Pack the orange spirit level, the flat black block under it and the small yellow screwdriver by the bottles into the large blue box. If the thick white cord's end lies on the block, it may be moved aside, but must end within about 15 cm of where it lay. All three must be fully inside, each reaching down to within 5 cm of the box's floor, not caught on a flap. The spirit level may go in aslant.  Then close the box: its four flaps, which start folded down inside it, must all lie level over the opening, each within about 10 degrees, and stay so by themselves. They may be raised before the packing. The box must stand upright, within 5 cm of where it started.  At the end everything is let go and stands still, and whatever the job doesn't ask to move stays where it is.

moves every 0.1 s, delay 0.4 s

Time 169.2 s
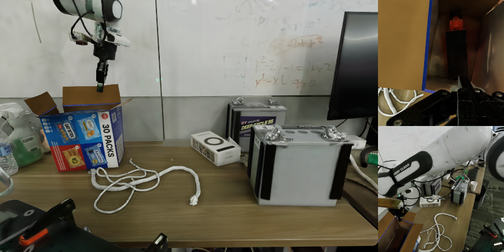C519 R418530438473596495473498596000e445428328

R542520517499502510500
R541521517499501511500e520528521
R540521517500501511500
R527515515499501508500
R520522514499500507500
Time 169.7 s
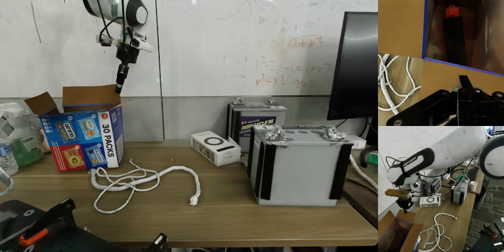C519 R434532442464593497478495597000e452431330

R514530514499500507500
R501539512499500505500
R492546510498500503500
R487542511
R484526512
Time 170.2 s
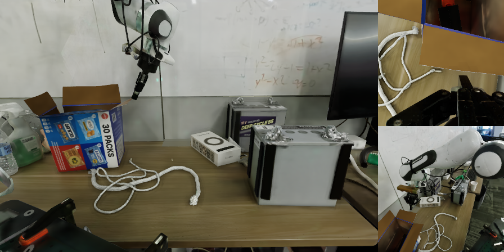C519 R448539444453588500481490598000e459437334

R484510513
R485498513
R486492512
R487483510500501498500
R486475508500502497500
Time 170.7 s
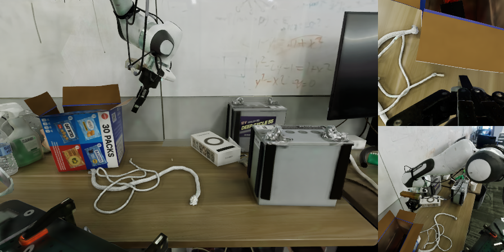C519 R445552444450587498481491598000e460442338

R481468507500502490500
R477464504499502483500
R473468500499502477500
R471472498499502473500
R471480497500503471500
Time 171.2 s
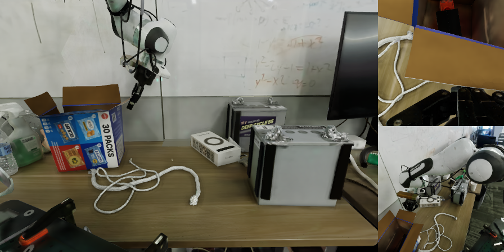C519 R440547446450587499480489597000e457441337

R474486497500503471500
R474499498501504472500
R476508499501504474500
R485511501501504480500
R490516503501504486500
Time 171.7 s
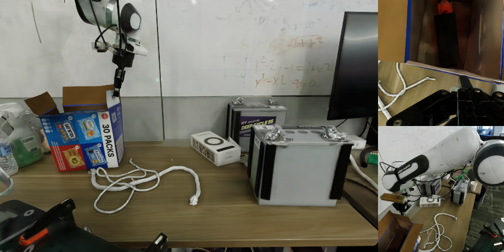C519 R427535447472596499476494597000e446434334

R496518507502503491500
R499520509502503493500
R500520509501503494500
R499516509501503494500
R500514510501503494500
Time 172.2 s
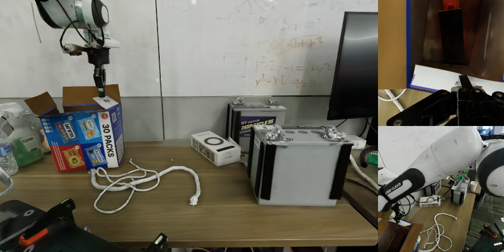C519 R415536444494600498476500597000e436432332

R502513510502503494500
R503512511502503495500
R504513510502502495500
R504514510501502495500
R504513509501502495500
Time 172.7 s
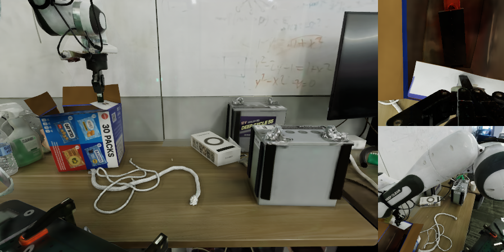C519 R414541444496600498477501597000e434434333

R504511510501502495500
R504508510502502495500
R504506510502502495500
R503505510502502495500
R503505509502502495500
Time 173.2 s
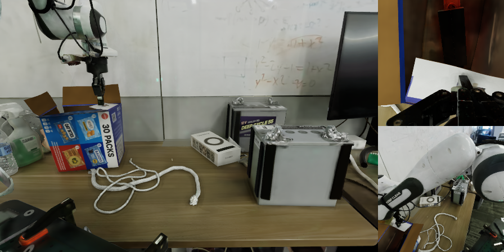C519 R414544444496600498477501597000e434435334

R502504508501502496500
R500503507501502497500
R500501507
R500500505
R501499503
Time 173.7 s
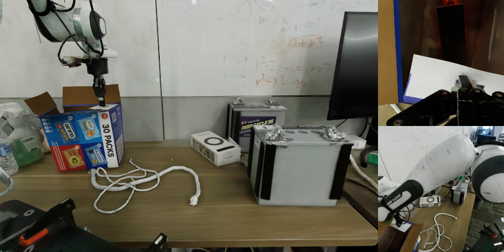C519 R415545445498600499478501598000e433436335

hold
hold
hold
R500500498
R500500498
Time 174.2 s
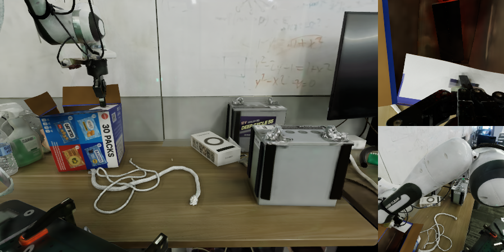C519 R415546447501600500479500598000e432437336

R500500498
R500500498
R500500498
R500500498
R500500498
R487485493
R474469488
R462465483
R455465479
R456472477
R458479476
R461483476
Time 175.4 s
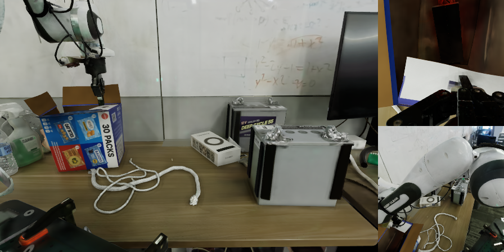C519 R412543446500600500479500598000e431436335

R463485476
R463484475
R462483474
R463483474
R462483475
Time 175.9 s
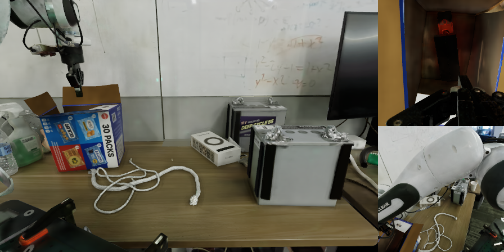C519 R394534441500600500479500598000e426433331

R461484475
R462485477
R460488480
R459490483
R459492486
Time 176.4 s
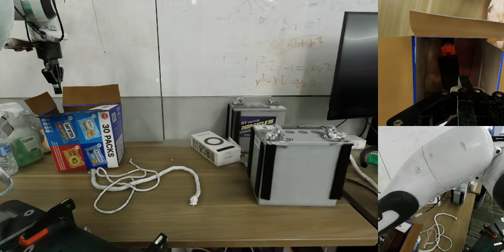C519 R378530435500600500479500598000e422431328

R459502488
R459512491
R472529496
R484541500
R493540505
